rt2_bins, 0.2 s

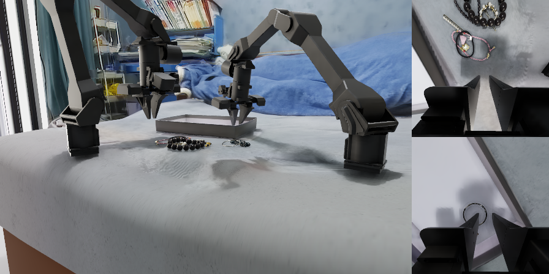R 407 -13 30, 16 12 -98, 65 -76 2, 24. L 188 210 78, 0 1 -100, -88 48 1, 16. Camera -605 -127 172, 96 21 -19, 22 -98 -1

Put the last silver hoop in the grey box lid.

0 119 127 142 126 129 137 189 128 128 128 128 128 128 203
